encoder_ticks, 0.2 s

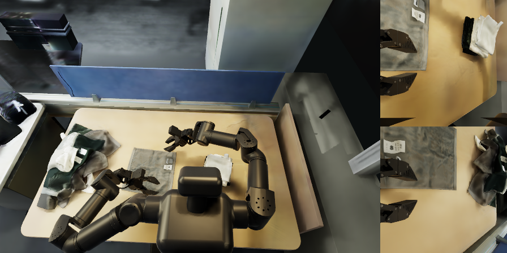R joints -82 -14 102 -76 -68 27 22, 484 185 76, 5 67 -74, 100 -7 1, 46. L joints 54 56 30 -133 12 7 -67, 204 217 70, 2 -69 -73, -100 0 -2, 48. Camera -183 27 1282, 57 1 -82, 3 -100 1
1111,1891,3208,1179,1275,2353,2297,46,2668,2682,2390,535,2180,2133,1287,48

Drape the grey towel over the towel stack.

1116,1899,3209,1187,1277,2350,2298,46,2671,2691,2389,533,2174,2133,1280,48
